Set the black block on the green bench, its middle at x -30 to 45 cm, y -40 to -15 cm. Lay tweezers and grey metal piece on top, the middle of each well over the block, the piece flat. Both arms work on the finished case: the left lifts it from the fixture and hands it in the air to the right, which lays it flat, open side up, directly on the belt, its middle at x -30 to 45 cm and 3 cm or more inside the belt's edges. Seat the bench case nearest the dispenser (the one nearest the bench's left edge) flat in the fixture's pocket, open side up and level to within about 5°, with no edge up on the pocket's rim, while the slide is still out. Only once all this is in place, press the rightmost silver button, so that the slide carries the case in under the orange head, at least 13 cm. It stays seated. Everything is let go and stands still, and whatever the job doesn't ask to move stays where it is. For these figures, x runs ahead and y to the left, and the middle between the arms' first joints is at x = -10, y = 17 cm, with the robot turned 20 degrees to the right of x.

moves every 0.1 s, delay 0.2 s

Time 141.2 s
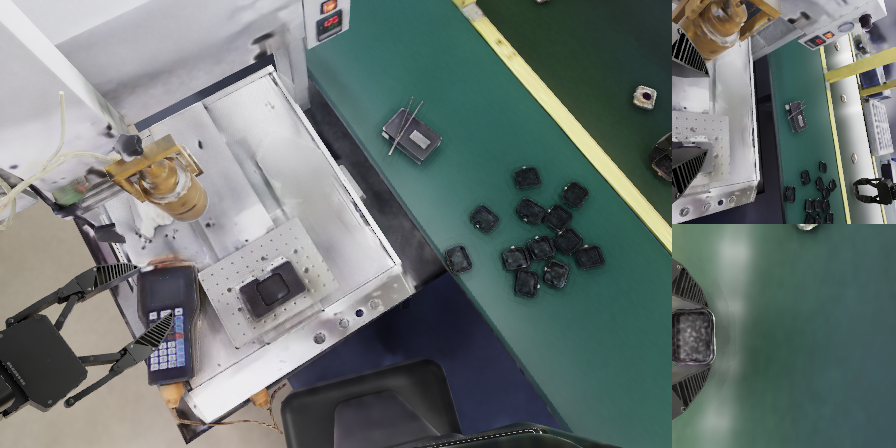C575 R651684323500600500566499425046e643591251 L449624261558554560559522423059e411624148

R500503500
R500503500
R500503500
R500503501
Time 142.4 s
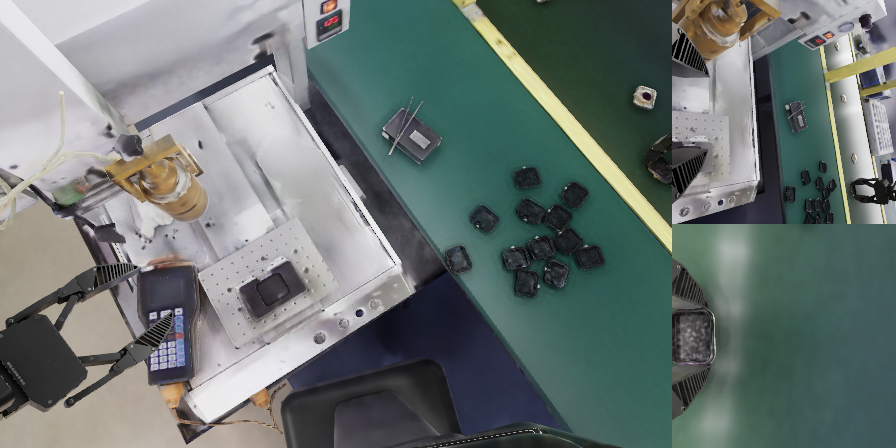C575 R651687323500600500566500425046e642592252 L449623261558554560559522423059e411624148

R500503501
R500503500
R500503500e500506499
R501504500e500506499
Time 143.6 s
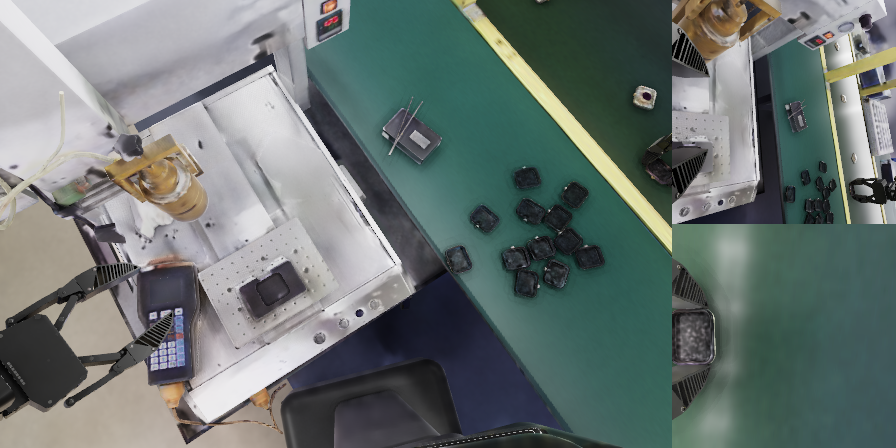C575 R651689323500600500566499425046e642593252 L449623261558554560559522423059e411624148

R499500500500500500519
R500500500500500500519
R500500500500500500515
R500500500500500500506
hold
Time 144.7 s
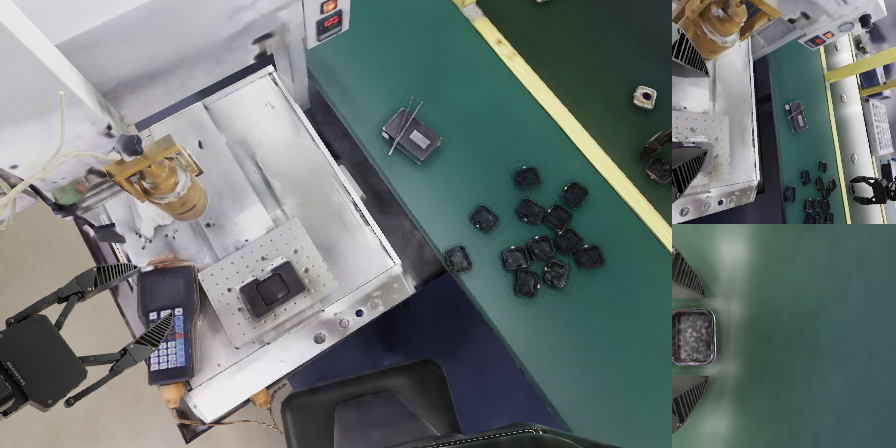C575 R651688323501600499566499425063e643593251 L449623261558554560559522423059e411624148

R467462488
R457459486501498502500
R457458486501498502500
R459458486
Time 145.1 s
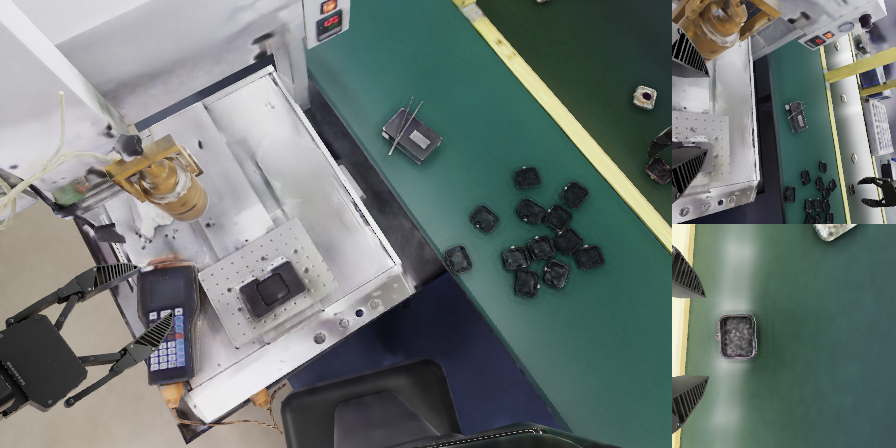C575 R644675319501600498565498424063e647591243 L449623261558554560559522423059e411624148

R460458485
R476475492
R491492499
hold
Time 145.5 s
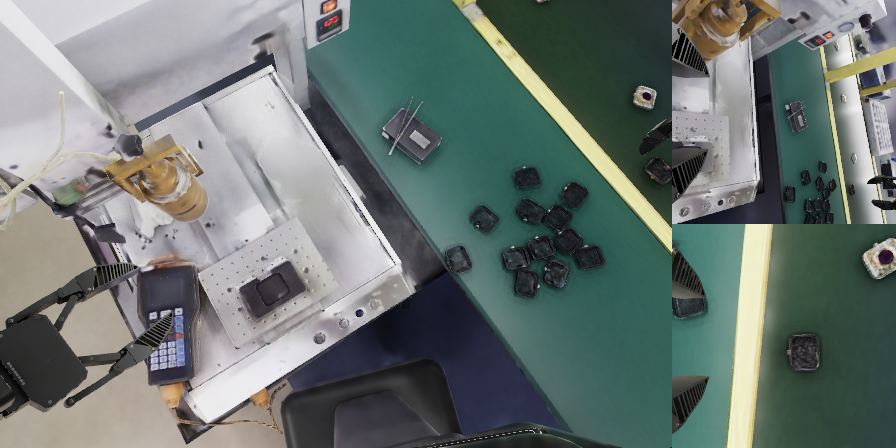C575 R629660314500600499566499425063e650591234 L449623261558554560559522423059e411624148

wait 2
R496502500501498499500e500500501
R483510501502492495500e498500506
R465520500502484492500e495499514
R447527496503476490500e492499521
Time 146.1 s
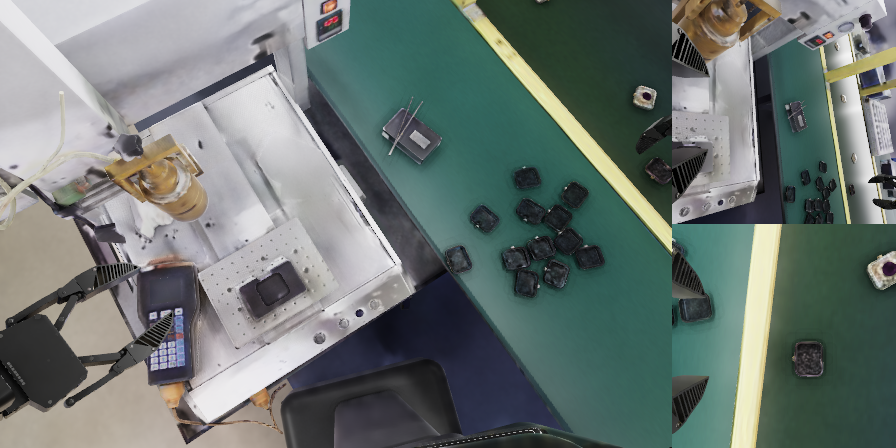C575 R627659314502600501568499426063e650591235 L449623261558554560559522423059e411624148

R435532490506470490500e490499524
R423533482507464492500e488499526
R416530470508461494500e486497528
R413524459508460498500e485496527
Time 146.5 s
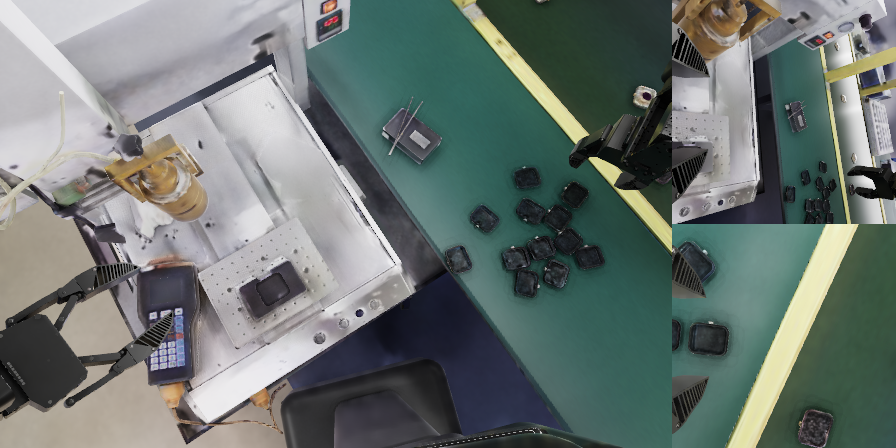C575 R605670314515598512589492455063e647590243 L449623261558554560559522423059e411624148

R415518448507461503500e485496525
R423512442505465506500e485497522
R436506441503470506500e487498519
R453502449501477506500e489498514
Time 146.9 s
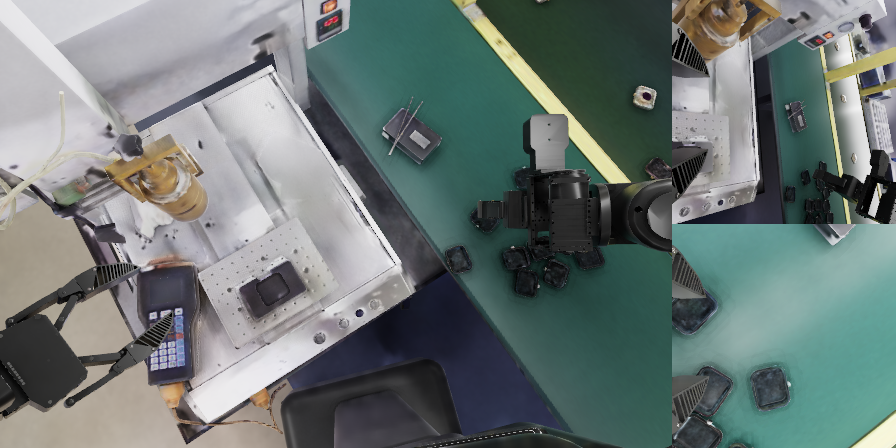C575 R570679300504595531600493507063e642589253 L449623261558554560559522423059e411624148

R473501465499486504500e494499508
R490500486499495502500e498499503
R498500497
hold
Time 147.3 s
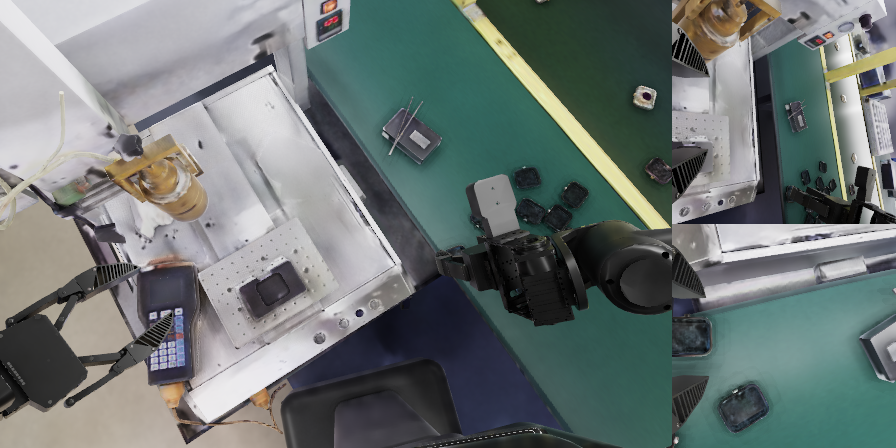C575 R553680284489594532594499534063e638589259 L449623261558554560559522423059e411624148

hold
hold
hold
R500503498500498500489
R501505497500497500489
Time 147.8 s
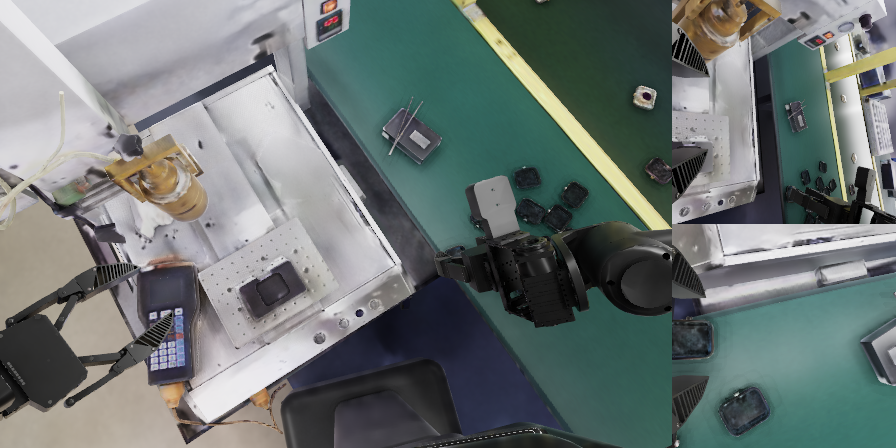C575 R553680284488594532594500534063e638588258 L449623261558554560559522423059e411624148

R502505497500498499491
R502505498500498499500
R502505499
R502505499
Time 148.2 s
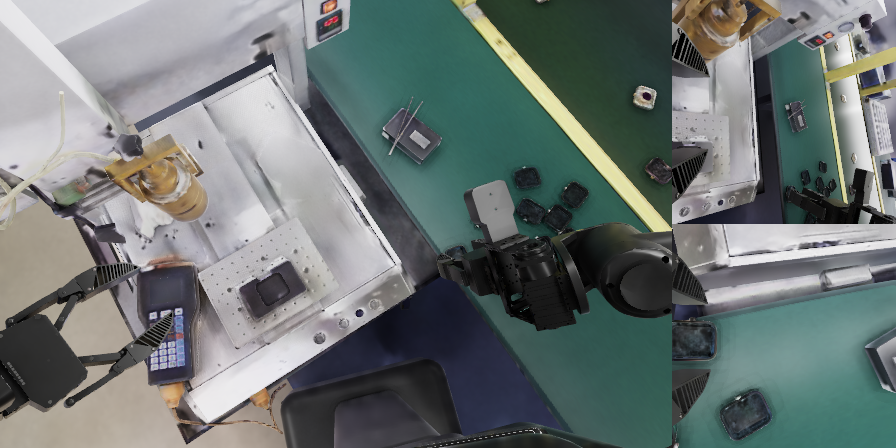C575 R553681283487594532593500538053e638589258 L449623261558554560559522423059e411624148

R502505500
R501505500
R501504500
R501504500500499500500
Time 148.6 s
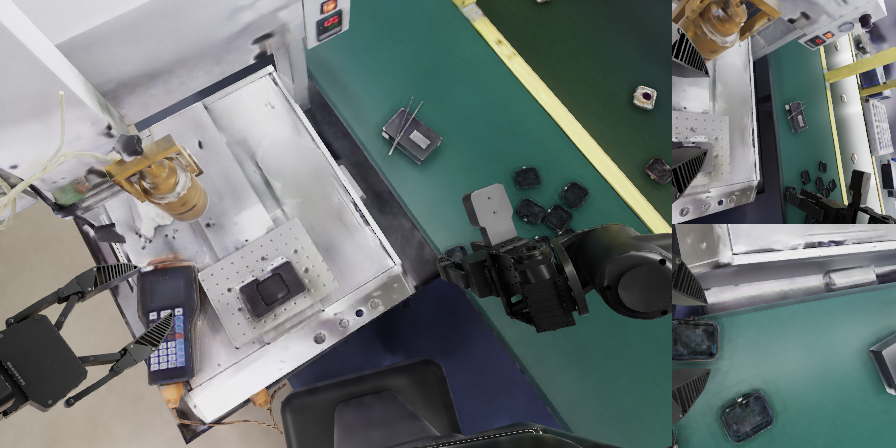C575 R553682282487594532592500539052e638589258 L449623261558554560559522423059e411624148

R501503501
R501503500
R501503500
R501504500
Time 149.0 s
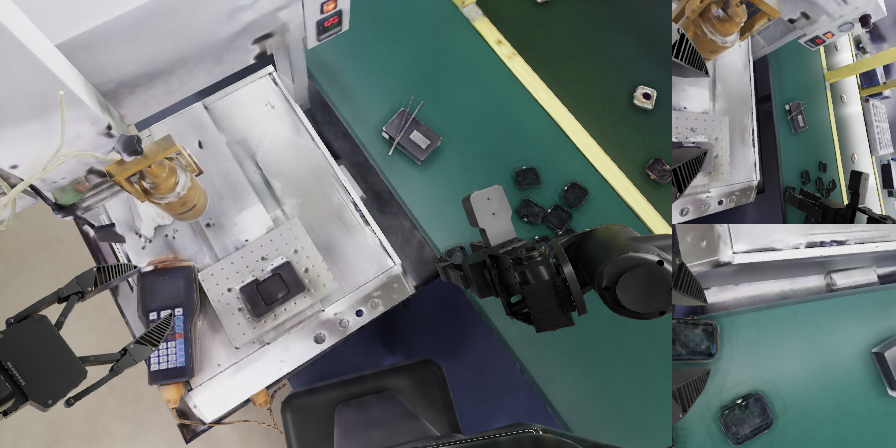C575 R553683282487594532592500540052e638589258 L449623261558554560559522423059e411624148

R500504501
R500504501
R501504501
R501504500
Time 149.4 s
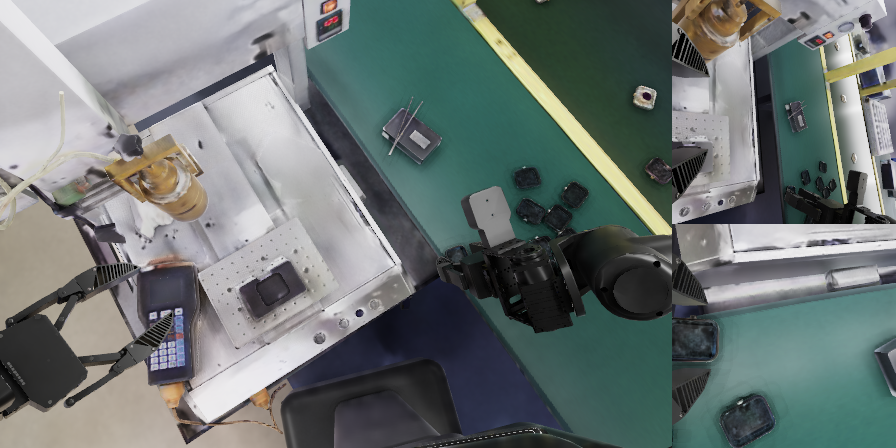C575 R553684282487594532592500540052e638590259 L449623261558554560559522423059e411624148

R501503500
R500502500
hold
hold
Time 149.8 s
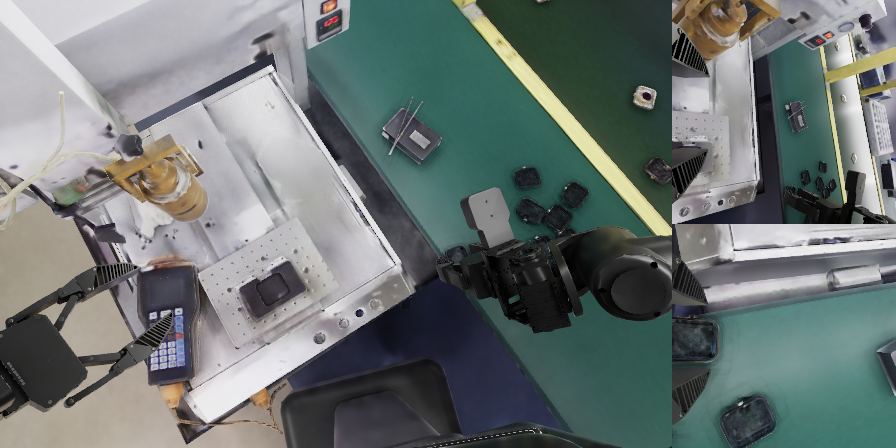C575 R553685282487594532592500540052e638590259 L449623261558554560559522423059e411624148

hold
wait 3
R500500501500500500473
R500500500500500500473
R500500500500500500480
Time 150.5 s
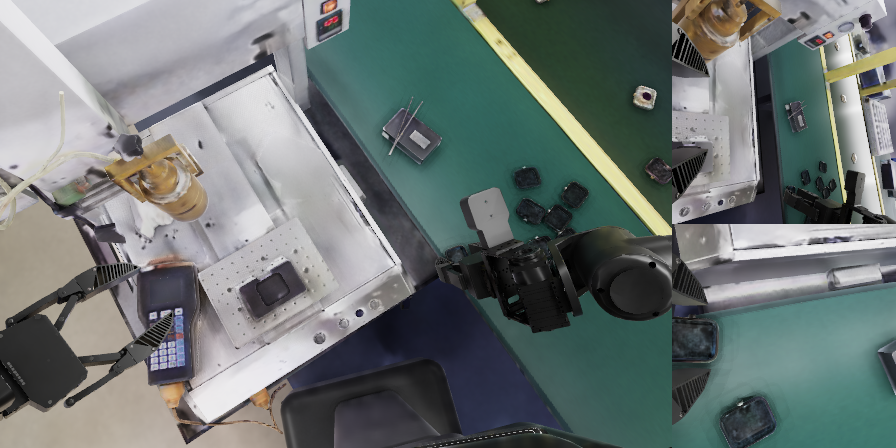C575 R553686282487594531592500539052e638590259 L449623261558554560559522423059e411624148

R500500500500500500489
R500500500500500500489
R500500500500500500489
R500490500
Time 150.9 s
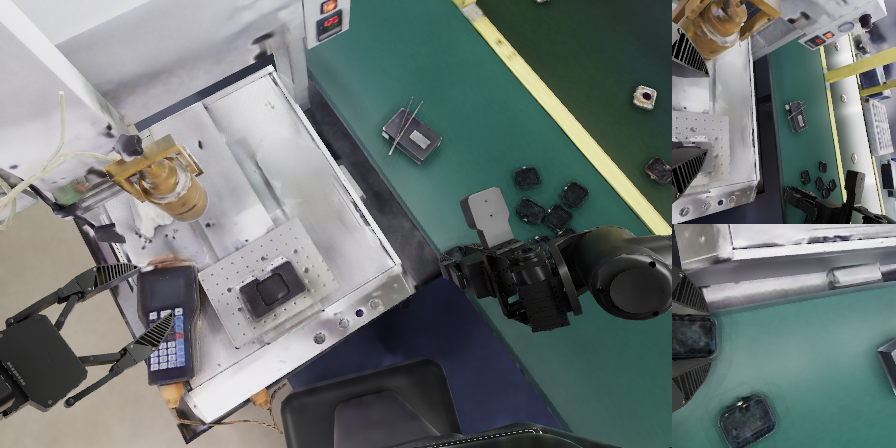C575 R553686282487594532592500539037e638590259 L449623261558554560559522423059e411624148

R500480500
R483468498
R467462495
R475475497
R492491500
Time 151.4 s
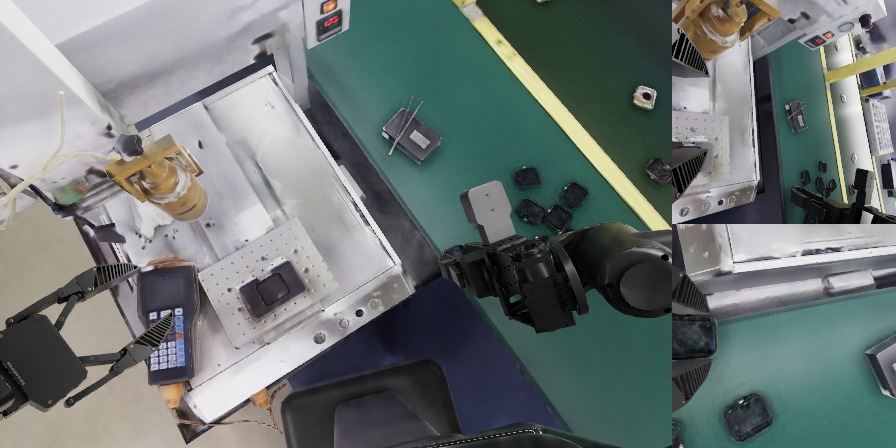C575 R550677281488594531592500538037e637587260 L449623261558554560559522423059e411624148

hold
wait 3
R498499502500499501490e500499500
R490499504502496502490e496499504
R480499509504491504490e491498509
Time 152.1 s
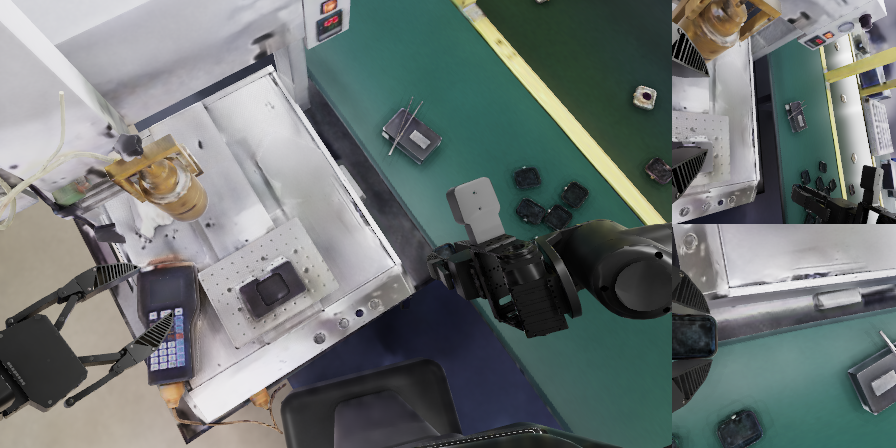C575 R545673281486594531592500540037e633585265 L449623261558554560559522423059e411624148

R470499510504486505490e486497513
R463498511505483506490e482496516
R455497509506479507490e477496518
R451497505506475507490e473496520
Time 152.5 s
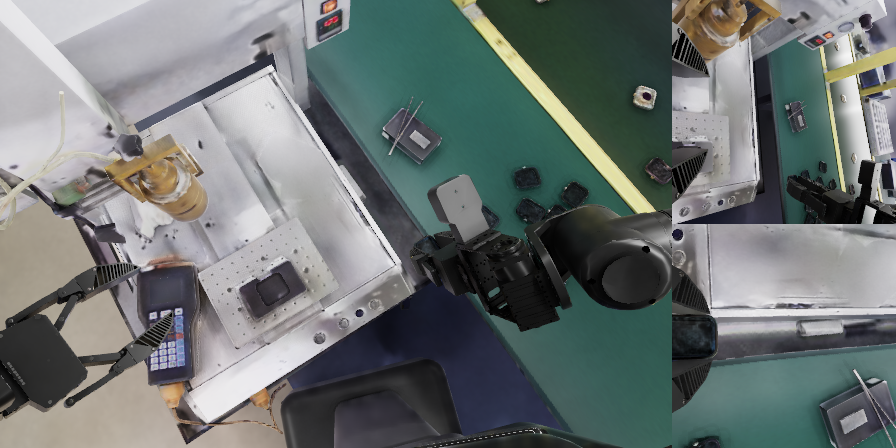C575 R535672284475591534584503554037e629584268 L449623261558554560559522423059e411624148

R448498501506472506490e469496521
R447500496506470505490e465497521
R448501490505469503490e461498520
R452503485504468501490e459499519
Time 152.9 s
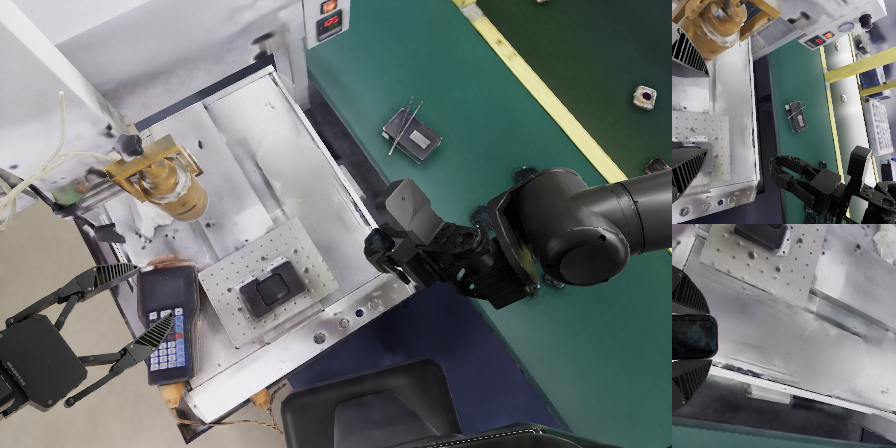C575 R514671285454585528557504582037e618582277 L449623261558554560559522423059e411624148

R455505483503468500490e457500516
R460507482503470497490e455502514
R465507482503471495490e454503511
R468506482503473495490e456504508
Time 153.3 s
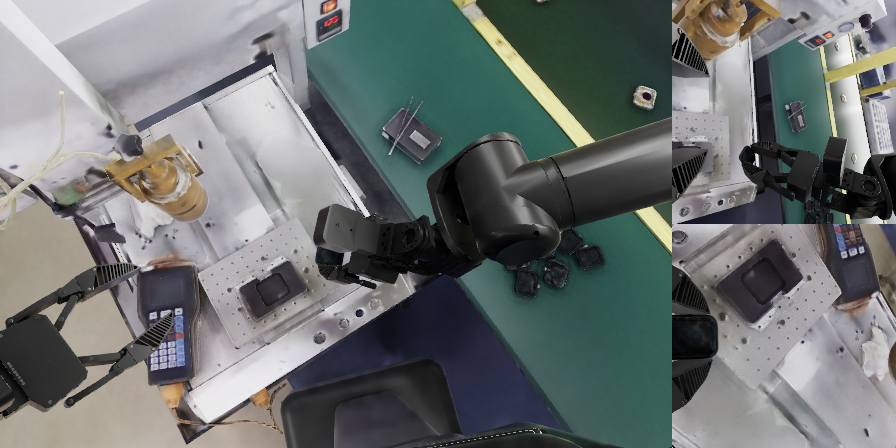C575 R497672280445583510518500598037e603581284 L449623261558554560559522423059e411624148

R472507485503477494490e457504505
R476506486502479493490e458505503
R479504489502482492490e461505500
R481502491502486493490e465505498
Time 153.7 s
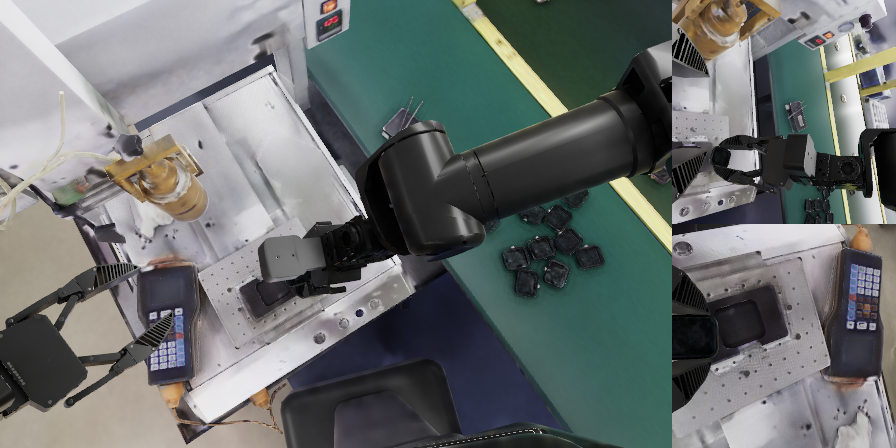C575 R483675272453588490473496596037e583583288 L449623261558554560559522423059e411624148

R483500491501488494490e469505497
R487500493501491494490e474504497
R489499495501493495490e478504497
R491499495501495497490e484503497
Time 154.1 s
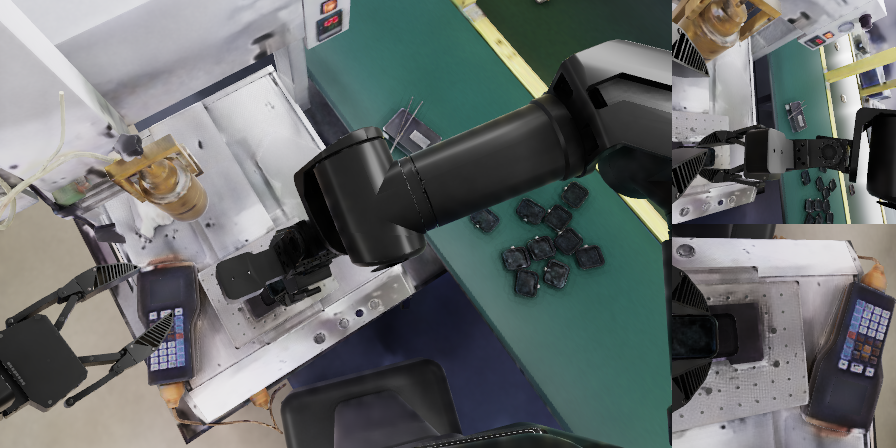C575 R476676268464592484455498589037e570584289 L449623261558554560559522423059e411624148

R495500497e491502498
R498500499e496501499
hold
hold
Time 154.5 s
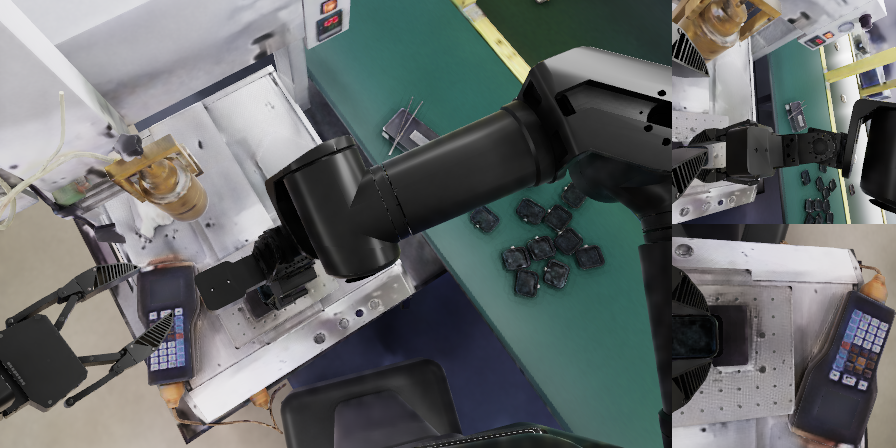C575 R473676267470594483448499585037e564585288 L449623261558554560559522423059e411624148

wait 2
R500502499
R500503499
R500503499
R500503500
R500503500
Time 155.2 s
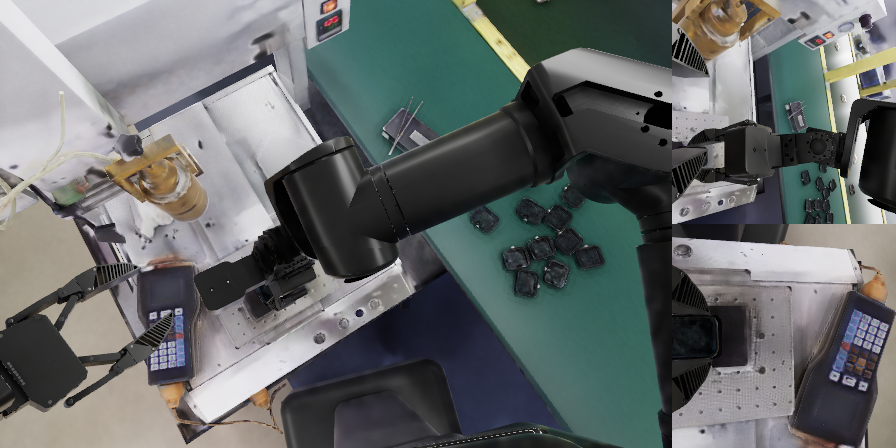C575 R473676266470594483448499585037e564585288 L449623261558554560559522423059e411624148

R500503500
R500504500e500509500
R500503500e500510500
R500502498
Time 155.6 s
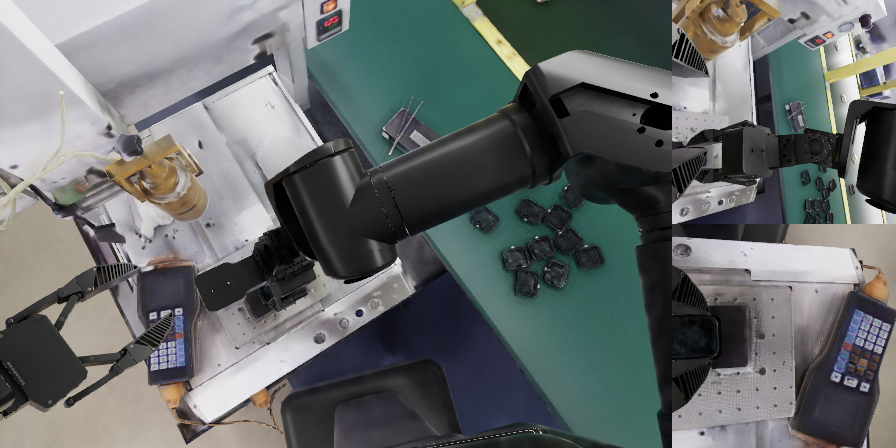C575 R473677266470594483448499585037e563586288 L449623261558554560559522423059e411624148

R500502499
R501503499
R500503500
R500503500
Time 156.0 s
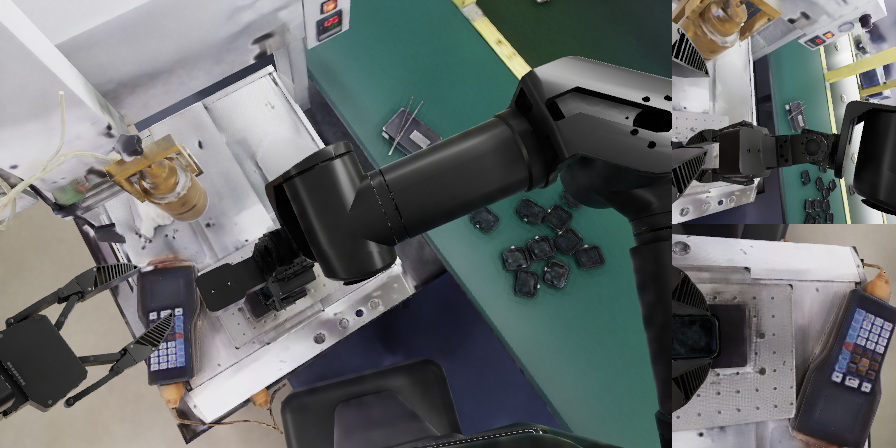C575 R473678266470594483448499586037e564589288 L449623261558554560559522423059e411624148

R500503500
R500504500e500509500
R500503500e500510500
R501502498
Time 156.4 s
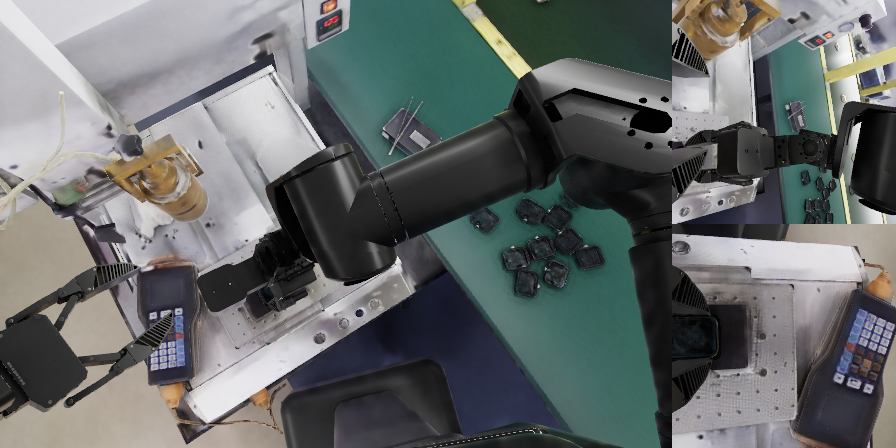C575 R473679266470594483448499586037e564589288 L449623261558554560559522423059e411624148

R500501499
R500502500
R500503500
R501504499
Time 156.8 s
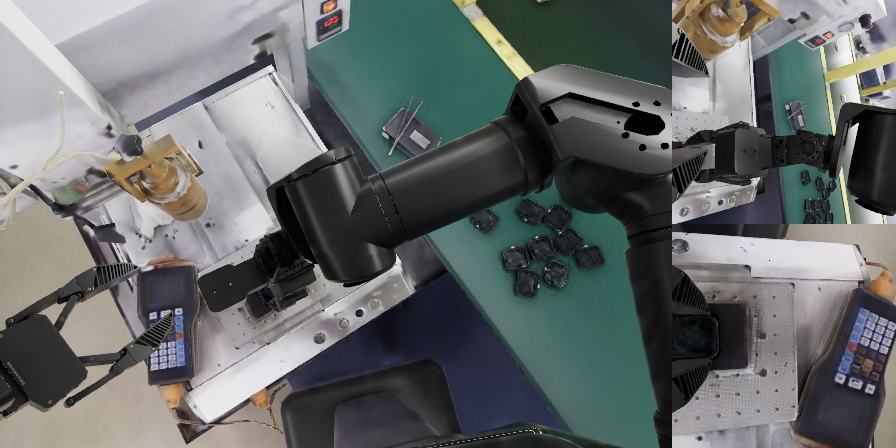C575 R473680266470594483448499586037e564592288 L449623261558554560559522423059e411624148

R501504499
R500503500
R500502500e500509500
R500502500e500510499
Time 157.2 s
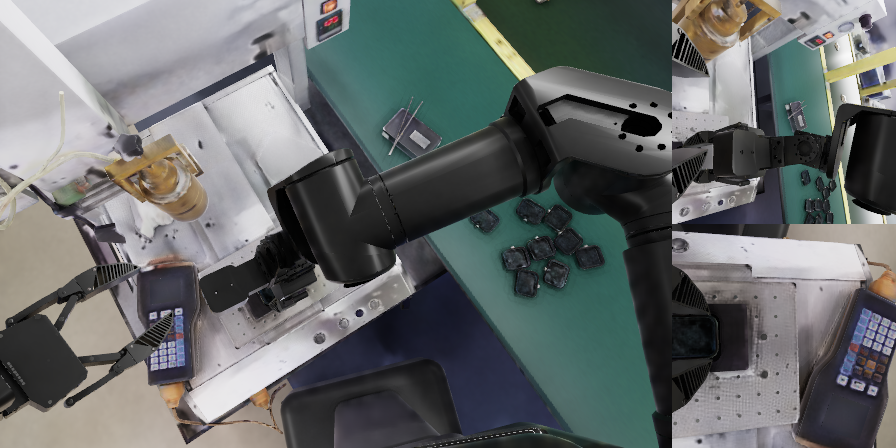C575 R473681266470594483448499586037e564593288 L449623261558554560559522423059e411624148

R500503498
R500503499
R501504499
R500500500
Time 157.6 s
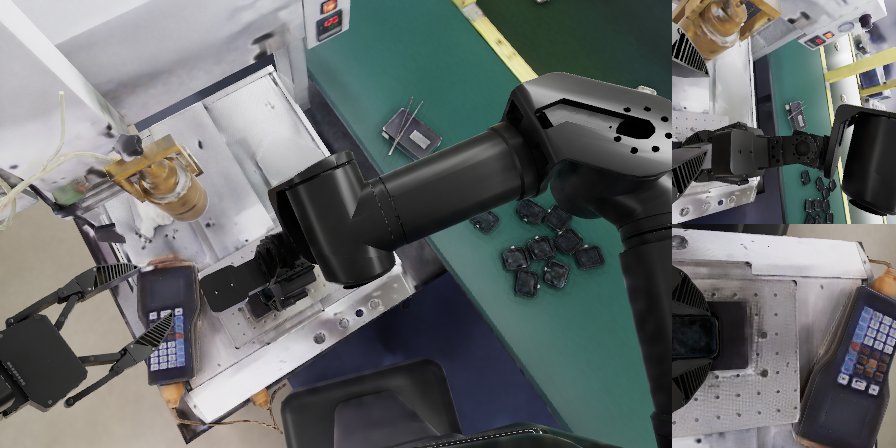C575 R473682266470594483448499586037e564595288 L449623261558554560559522423059e411624148

hold
hold
hold
R500500500500500500514
R500500500500500500514
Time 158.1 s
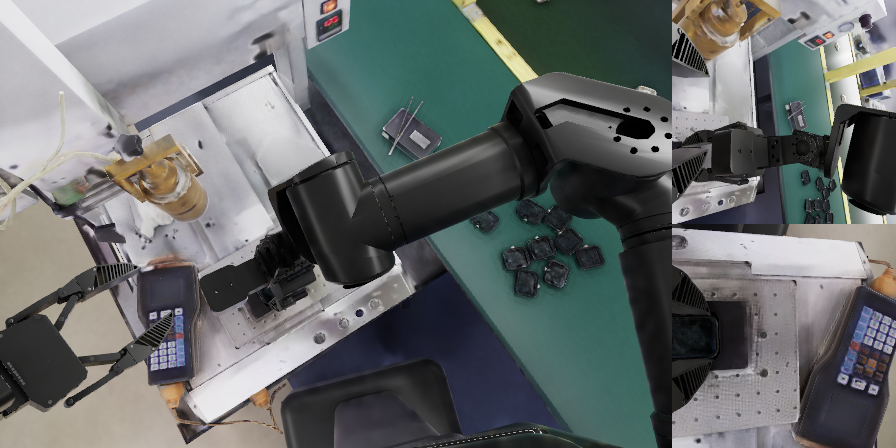C575 R472682266470594483448499586037e564595288 L449623261558554560559522423059e411624148

R500500500500500500511
hold
hold
hold
